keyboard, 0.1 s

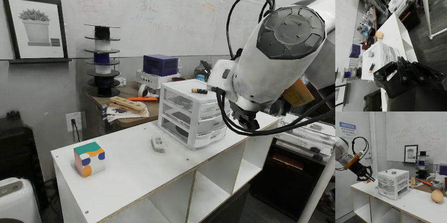R 212 213 502, 21 64 74, 37 65 -66, 8. Camera 365, 3 40 92, 100 -9 0

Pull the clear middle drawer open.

> a1 f3 i3 j2 z13
